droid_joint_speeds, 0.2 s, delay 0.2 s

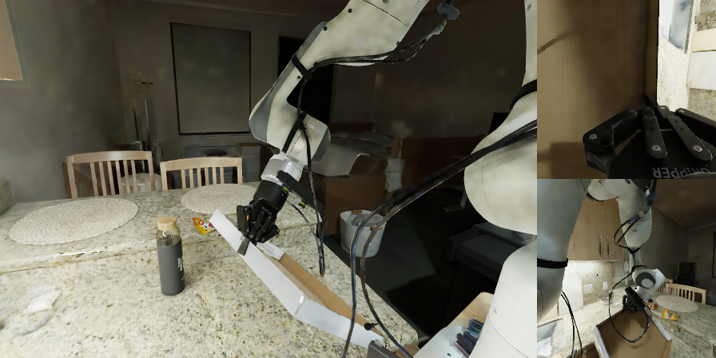R joints -33 19 34 -135 41 129 -32, 439 150 119, -22 65 -73, 6 75 65, 4. Camera -4 403 443, 78 -55 -30, -57 -82 2

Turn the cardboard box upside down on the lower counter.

[-0.30, 0.17, -0.02, 0.06, 0.44, -0.51, -0.46, 1.00]
